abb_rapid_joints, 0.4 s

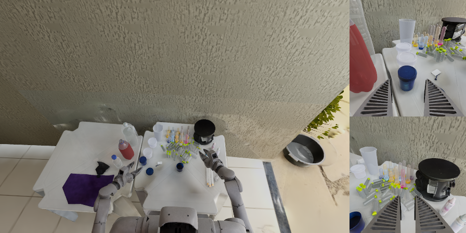R joints -62 -24 6 -143 17 -69 18, 540 -168 185, 77 35 -53, 44 -90 3, 31. L joints 90 25 -29 -124 -20 28 -36, 452 330 92, 79 -35 -50, -41 -91 0, 75. Camera -72 -3 1317, 64 4 -76, 4 -100 -2
T_ROB_R: MoveAbsJ [-62.5,-23.8,6.3,-143.4,17.5,-68.8,18.0], vmax, fine, tool0;
T_ROB_R: g_MoveTo 31.4;
T_ROB_L: MoveAbsJ [90.3,24.8,-29.3,-124.1,-19.6,28.0,-35.9], vmax, fine, tool0;
T_ROB_L: g_MoveTo 75.5;

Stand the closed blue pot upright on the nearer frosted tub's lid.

T_ROB_R: MoveAbsJ [-48.2,-30.4,-1.1,-129.9,21.1,-68.1,21.8], vmax, fine, tool0;
T_ROB_R: g_MoveTo 33.5;
T_ROB_L: MoveAbsJ [88.4,26.5,-28.5,-121.1,-19.4,27.0,-37.2], vmax, fine, tool0;
T_ROB_L: g_MoveTo 76.8;
